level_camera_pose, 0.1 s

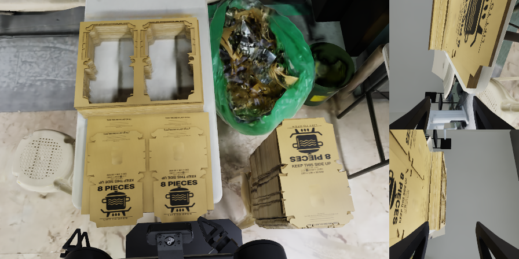R 23 1152 69, -69 0 72, 0 -100 0, 52. L -408 1258 30, 6 19 98, 19 96 -20, 49. Camera 1324, 0 95 32, 100 0 0
R506788267431500572500400500052 L398814258506519598519596480049

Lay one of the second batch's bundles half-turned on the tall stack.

R506788267431500572500400501052 L399826257506518598520596481050
